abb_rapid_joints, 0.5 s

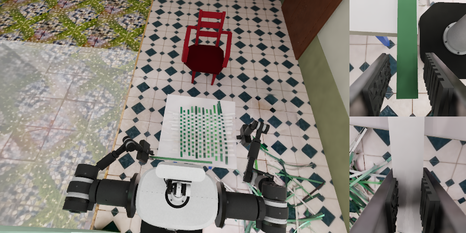R joints -69 77 103 -78 7 100 -111, 555 -479 7, 1 0 -100, 100 8 1, 15. L joints -89 -73 133 -113 -36 80 43, 353 197 7, -6 -52 -85, -100 0 7, 29. Camera -126 18 1465, 50 3 -87, 9 -100 3
T_ROB_R: MoveAbsJ [-69.2,77.3,103.3,-77.6,6.8,100.2,-110.9], vmax, fine, tool0;
T_ROB_R: g_MoveTo 14.8;
T_ROB_L: MoveAbsJ [-89.0,-72.8,132.6,-113.1,-36.2,79.5,42.6], vmax, fine, tool0;
T_ROB_L: g_MoveTo 29.2;

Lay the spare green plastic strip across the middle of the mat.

T_ROB_R: MoveAbsJ [-69.2,77.4,103.3,-77.6,7.0,100.5,-111.0], vmax, fine, tool0;
T_ROB_R: g_MoveTo 0.0;
T_ROB_L: MoveAbsJ [-89.8,-72.7,132.5,-114.7,-36.6,81.2,41.4], vmax, fine, tool0;
T_ROB_L: g_MoveTo 0.0;
